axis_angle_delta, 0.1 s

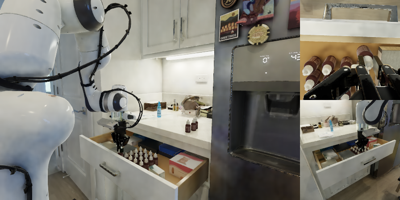R 521 77 -90, -2 0 -100, 36 93 -1, 19. Camera -183 -369 278, 93 36 -12, 36 -93 0

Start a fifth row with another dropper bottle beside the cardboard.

position: 0.6 0.3 -2.9; rotation: 0.05 -0.52 -0.85 2.3; gripper: 0.0
